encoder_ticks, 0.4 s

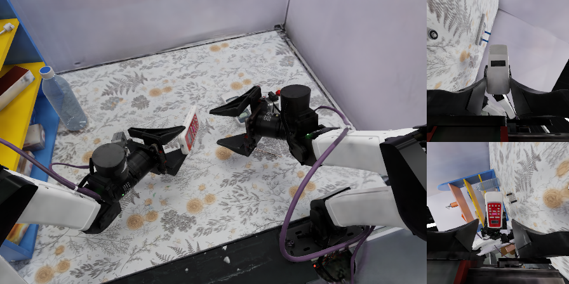R joints 6 67 16 29 -36 88, 281 -145 136, 68 66 -32, -35 -9 -93, 83. L joints -46 101 29 63 6 -108, 273 -48 134, 62 -77 -16, 35 8 93, 55. Camera -137 3 702, 55 -17 -82, -31 -95 0
2113,2816,2235,2378,1641,3045,83,1520,3201,2380,2764,2111,817,55

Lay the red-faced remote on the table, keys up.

2118,2826,2237,2385,1639,3048,84,1522,3200,2379,2756,2112,819,40
